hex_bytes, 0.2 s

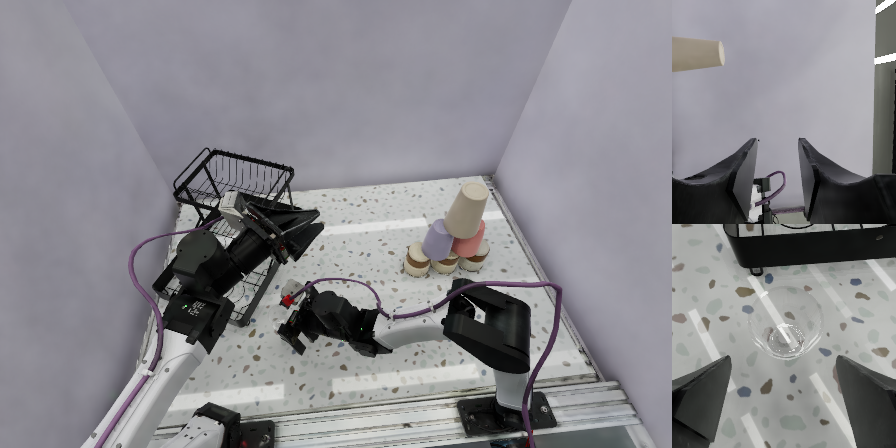R -130 792 336, -82 42 38, 42 0 91, 87. L -54 445 369, 70 -10 71, -9 -99 -4, 34. Camera 873, -2 78 63, 100 3 0

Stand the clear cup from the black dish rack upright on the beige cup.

7CE7FD8988008008000008008008008008008009DE
